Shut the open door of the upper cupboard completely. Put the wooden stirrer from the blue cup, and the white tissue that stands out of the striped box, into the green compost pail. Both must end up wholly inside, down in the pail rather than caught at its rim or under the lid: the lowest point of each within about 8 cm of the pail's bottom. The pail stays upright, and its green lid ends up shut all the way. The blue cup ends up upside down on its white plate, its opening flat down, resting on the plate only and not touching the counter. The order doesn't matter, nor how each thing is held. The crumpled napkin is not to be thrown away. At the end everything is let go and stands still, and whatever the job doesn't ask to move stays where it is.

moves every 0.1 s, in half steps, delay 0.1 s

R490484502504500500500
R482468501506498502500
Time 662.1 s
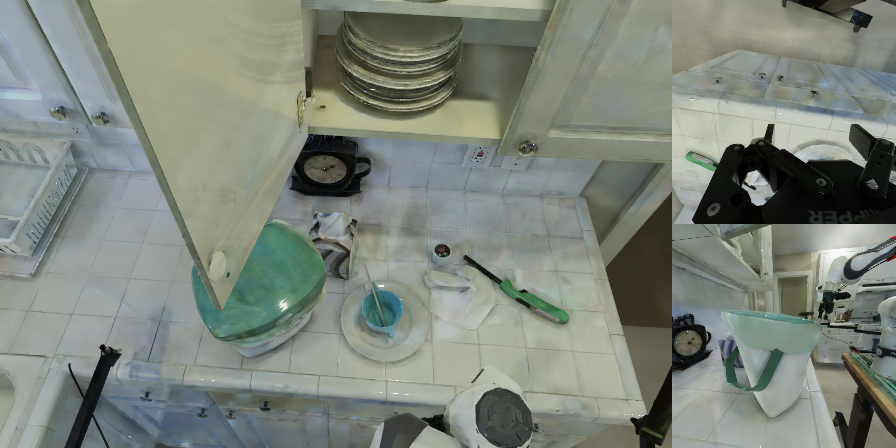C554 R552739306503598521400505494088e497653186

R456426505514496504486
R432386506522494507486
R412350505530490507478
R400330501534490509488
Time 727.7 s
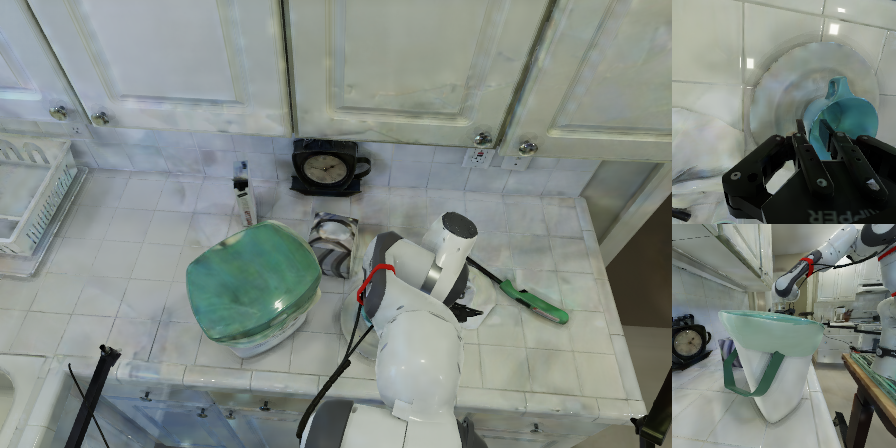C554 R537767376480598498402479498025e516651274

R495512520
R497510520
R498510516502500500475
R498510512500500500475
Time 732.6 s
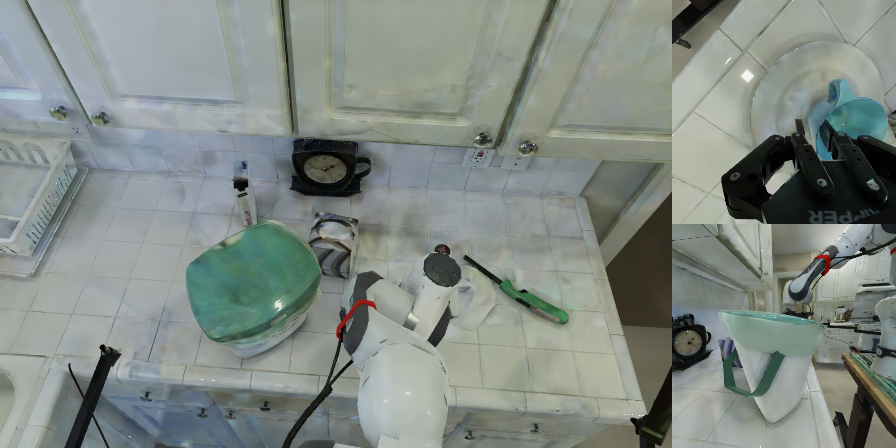C554 R533769370486598516436479574026e511645262

R502502504
R502502504
R502502504
R502502504
R502502504
R502502504
R502502504
R502502504
R502502504
R502502504
R502502504
R502502504
R502502504
hold
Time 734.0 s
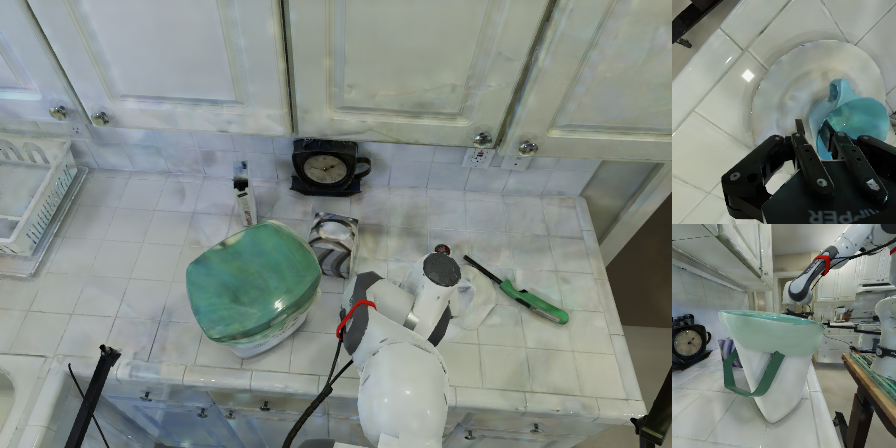C554 R533769370487598515436480574026e511645263

hold
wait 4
R500484496
R502468492
R506438486
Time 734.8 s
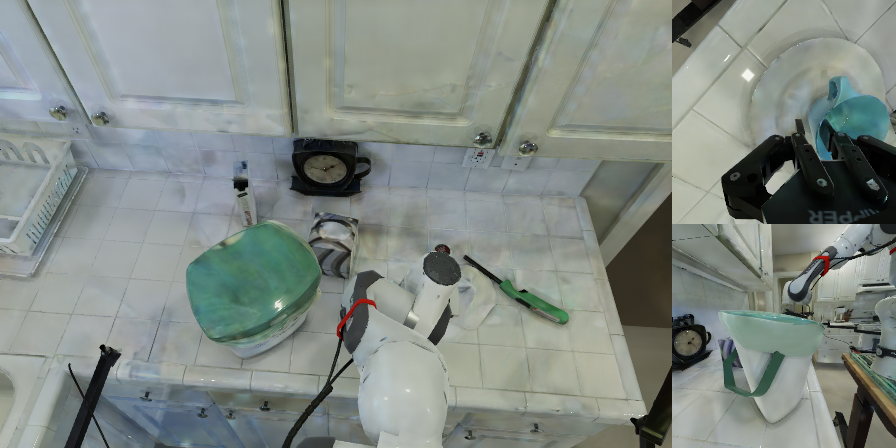C554 R534769371487598516436480574026e511645263

R509412478500498502500
R511416474514478500507
R513430474528460499507
R513456470540444499512
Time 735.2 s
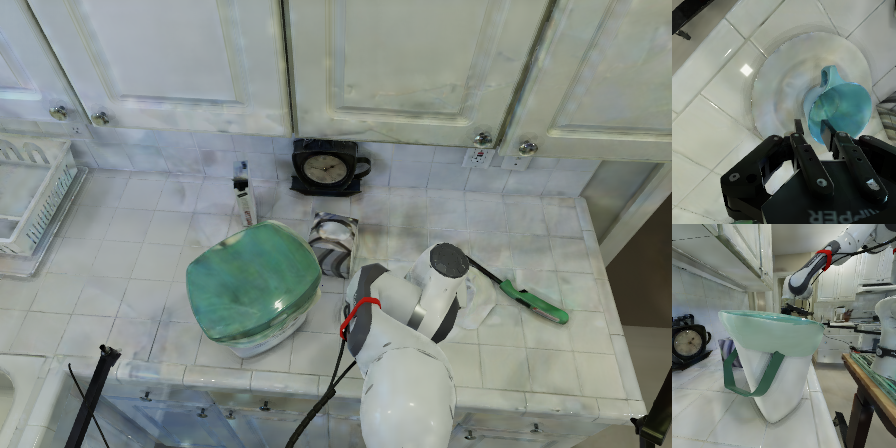C554 R536759372488597519432478570031e511643258

R511476470550436499507
R513486470554432498513
R513490472552434495507
R509488474544448495506
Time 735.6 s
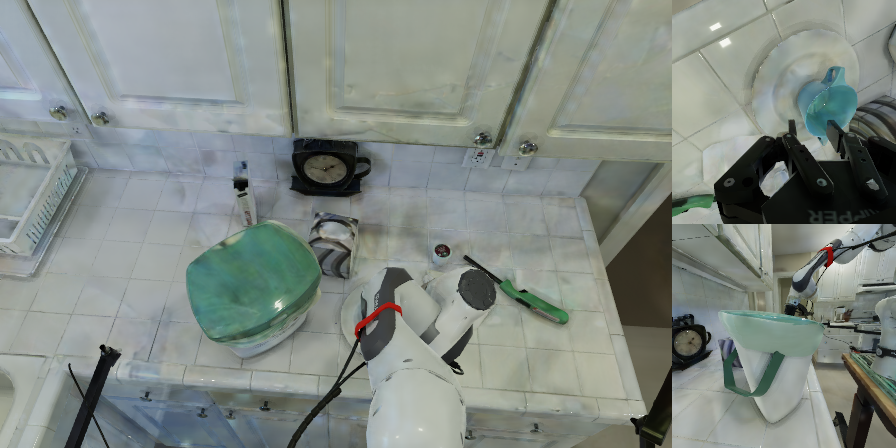C554 R539756371479592534415466539046e511642253

R509488478546448493507
R509490482550442493507
R508498484554436494512
R506506484556432496507
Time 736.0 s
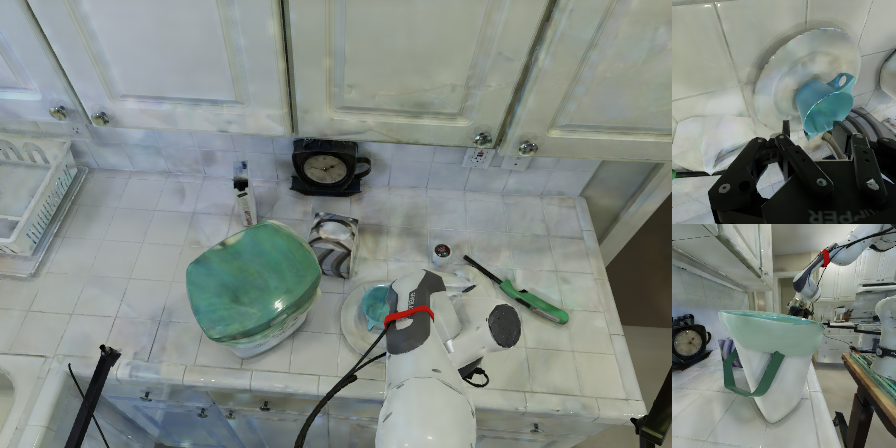C554 R541756370470583547407463505056e512641251

R506518490558432496514
R506530498558434496508
R508538508558434496514
R510540516556434496507
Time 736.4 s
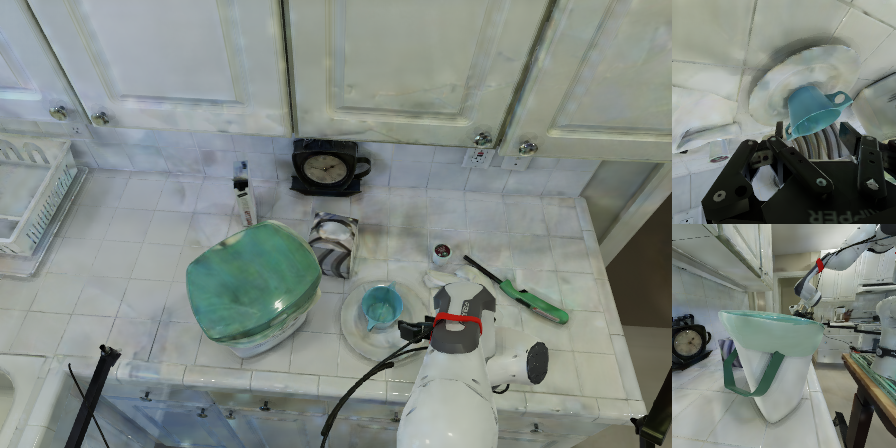C554 R541758367453570554412469464070e516643255

R513542522556436496512
R515542524556438496506
R513538526552446497508
R513532526546454497500
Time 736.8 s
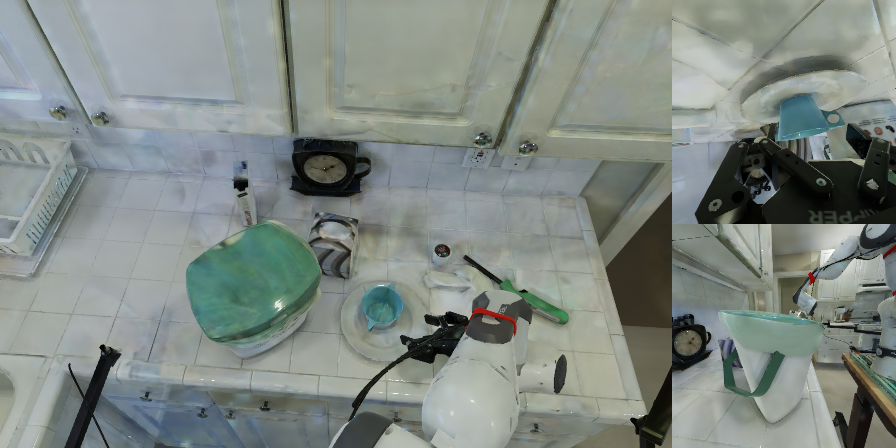C554 R542765366436558550430483431083e522648266

R511520526538468499505
R507510524530476501500
R503498520522486501500
R501492518516494502500
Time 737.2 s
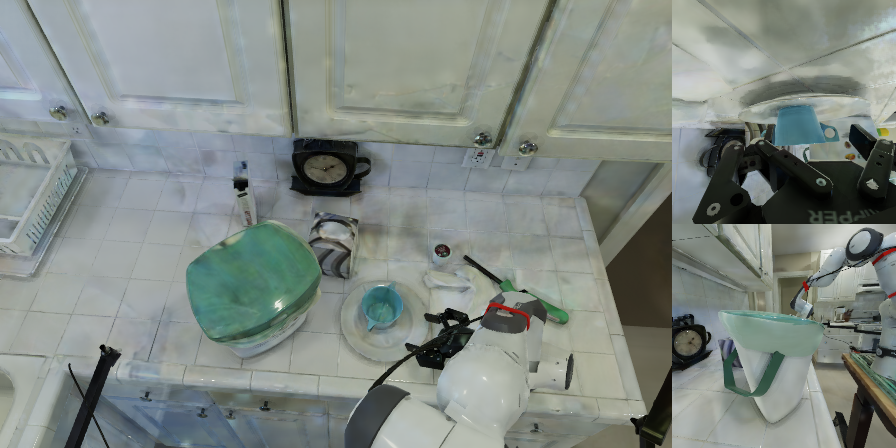C554 R543770367428552546443495418088e527655275

R500488514512498502500
R500484512512498502500
R500484510512500502500
R500486510510500502500
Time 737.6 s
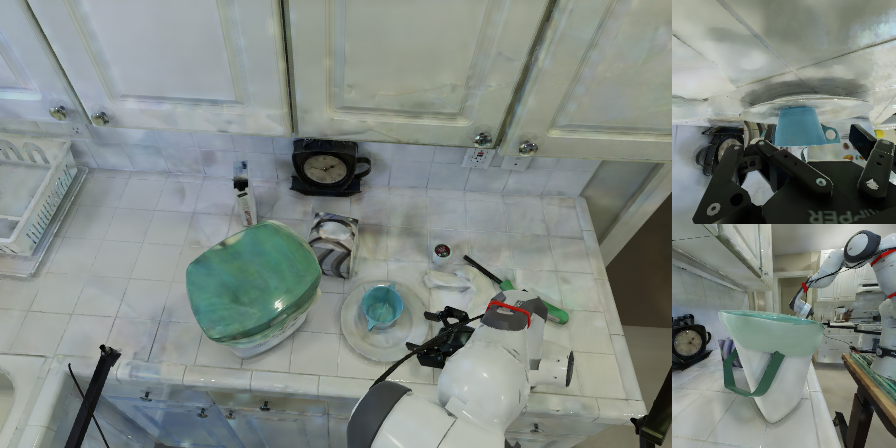C554 R543770368427552546445497416088e528656276

R500488508508500502500
R500492506506502502500
R500494504
hold
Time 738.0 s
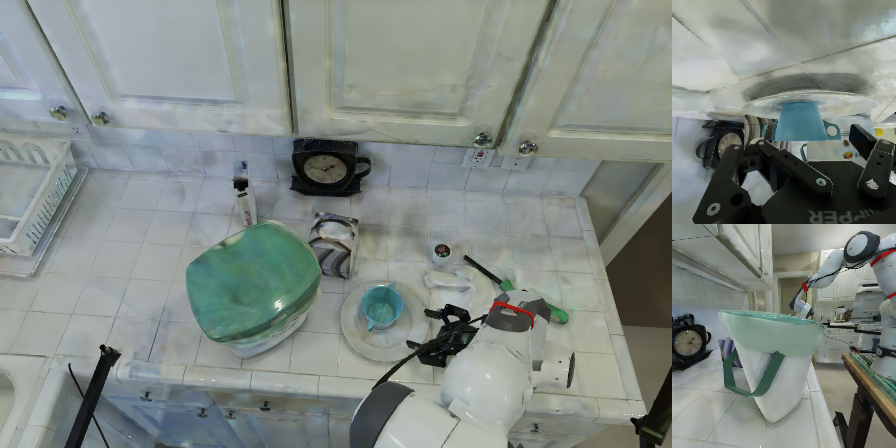C554 R544769369427549547445499416088e528656276

hold
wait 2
R488510506
R478518513
R459534527
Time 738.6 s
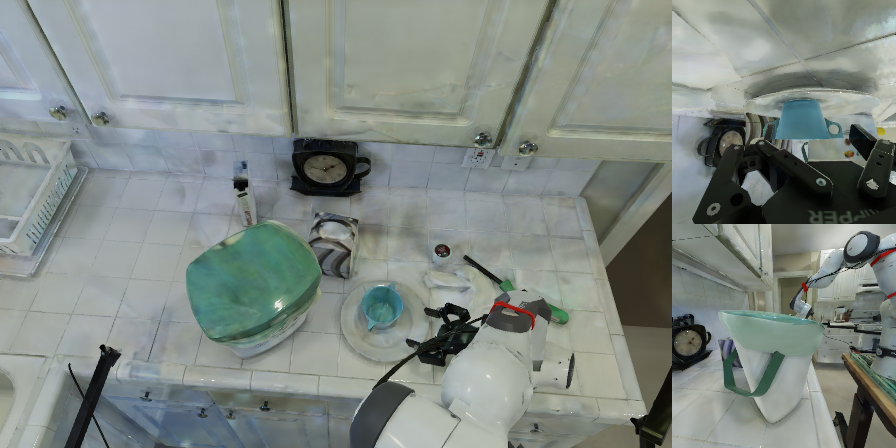C554 R543769370427548548445500417088e528656276

R445548536
R443554540
R443552538496500494500
R453542535496500494500
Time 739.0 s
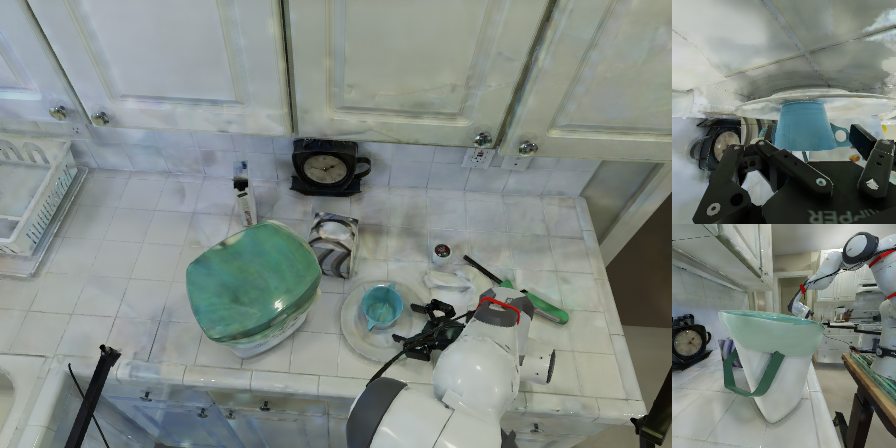C554 R535773375425546548445499416088e528658279

R463530531496500494500
R475520527498502494500
R483516526498502494500
R487514522498502492500
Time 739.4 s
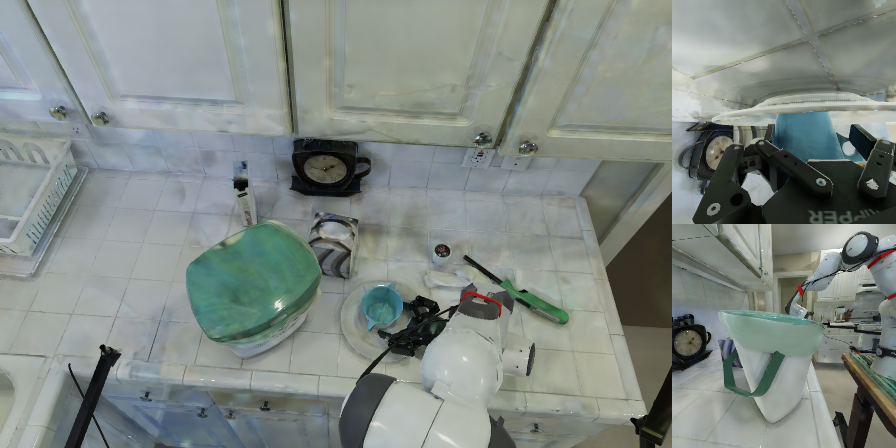C554 R528775378425546548446499416088e526659281

R489514520496502492500
R494516516496502492500
R498514514496502494500
R502514510496502494500
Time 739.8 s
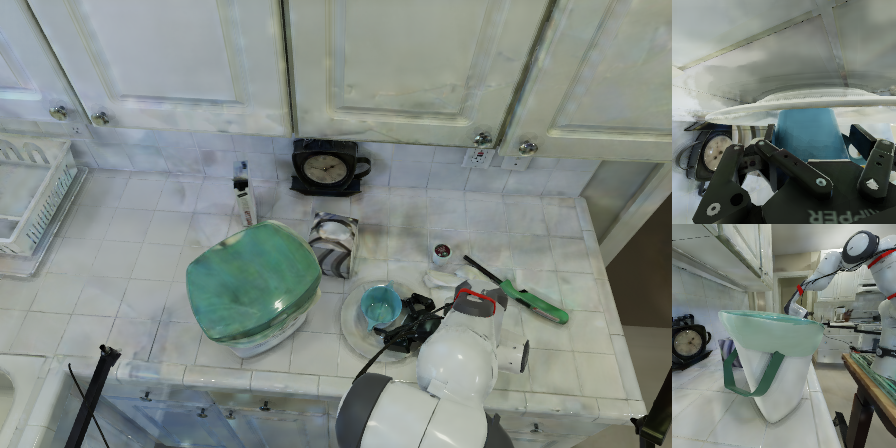C554 R526775380425546548446499416088e525659282

R504514510496502494500
R504514510496502494500
R504514508496502494500
R502512508496502496500
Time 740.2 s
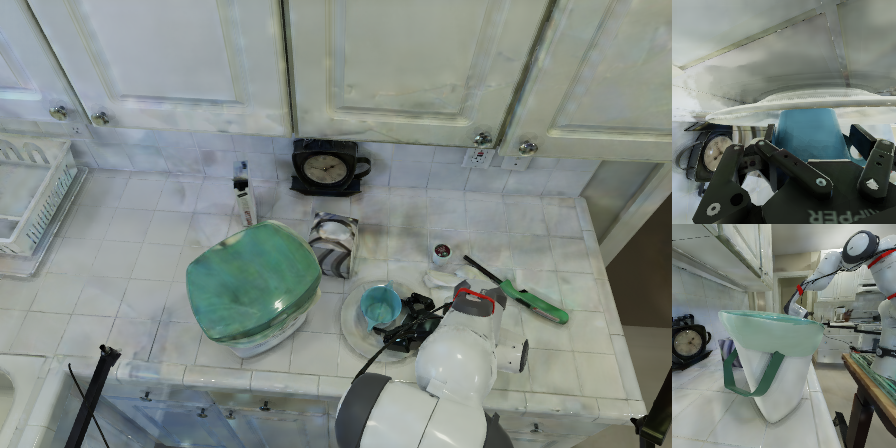C554 R526776380426547548446500416088e525659282

R502508506
R502504504
hold
hold
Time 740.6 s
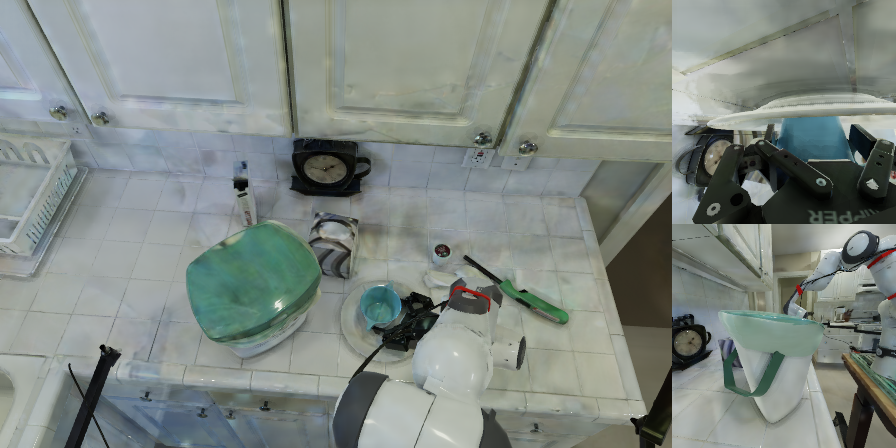C554 R526777381427548548445499416088e524660283

hold
hold
hold
hold
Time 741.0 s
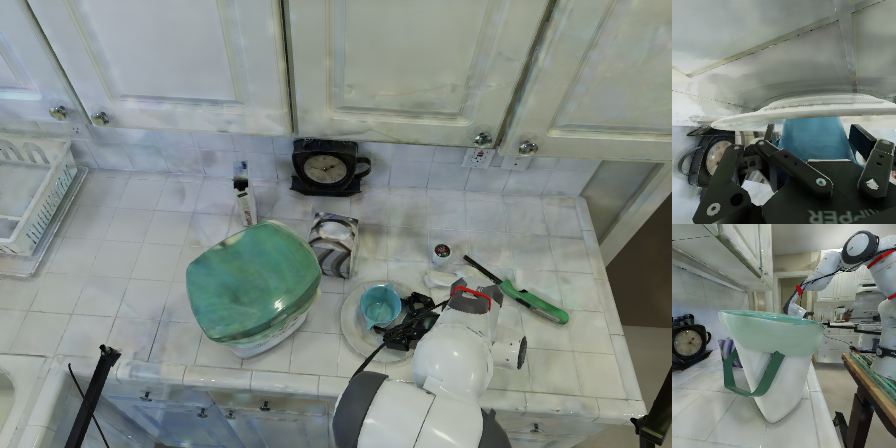C554 R526777382427549548445499417088e524660283

hold
R498500498500500500460
R500500498500500500460
R500500498500500500460
R500500498500500500460
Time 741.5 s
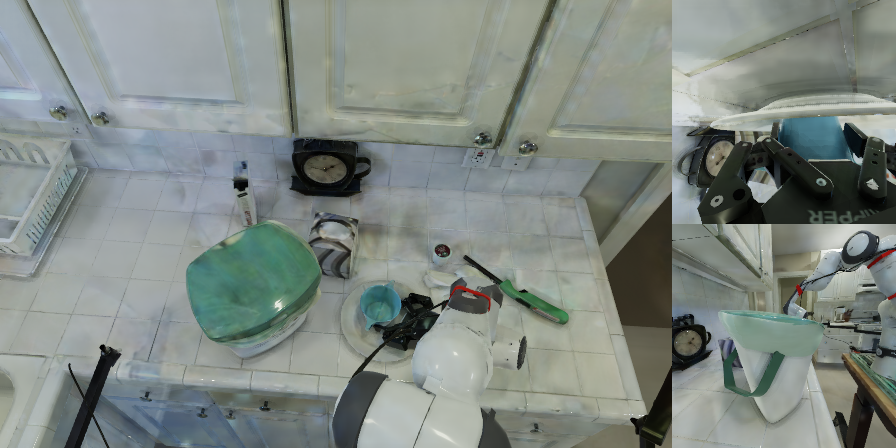C554 R526777382427549548445499417078e524660283

R500500498500500500460
R500500498500500500460
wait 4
R500484498
R500468498
R498438498494504504490
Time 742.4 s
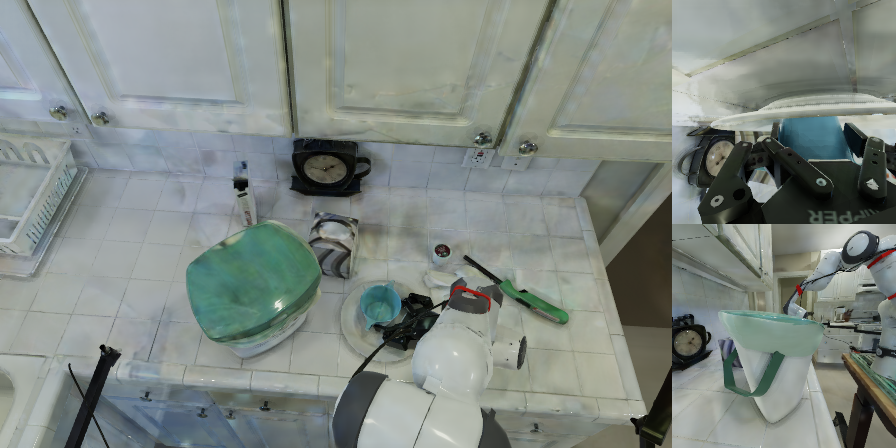C554 R526777382427549548445499417077e524659282

R496408498488508510490
R492406494467520525490
R488414488447530539490
R485432480433538550490
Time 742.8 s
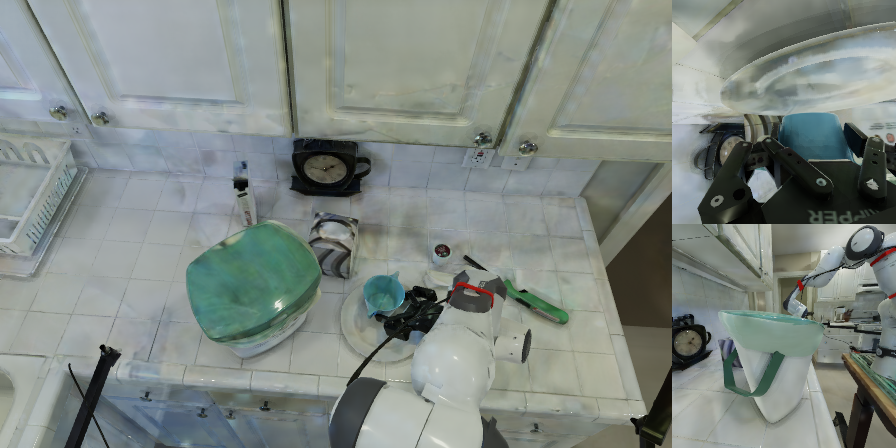C554 R527768384428548550438487423077e523656279

R483446475426542556490
R481456475422544558490
R481458475420544562490
R481458477420542564490
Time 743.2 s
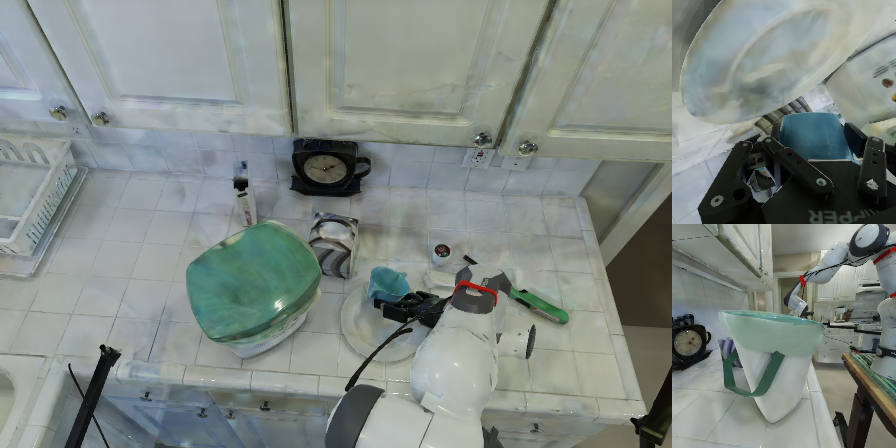C554 R526762384427546550432444452077e522654276

R483456479422542566490
R483458481422542568490
R484458484422542568490
R484462486422542570490
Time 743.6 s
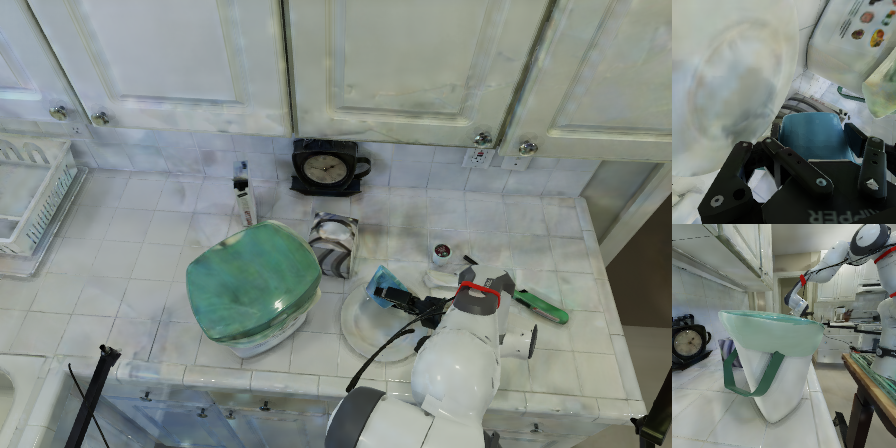C554 R525758383424542550450413497077e522653275

R484466486422540572490
R484470486422538572490
R488474488422538574490
R490480490422536574490
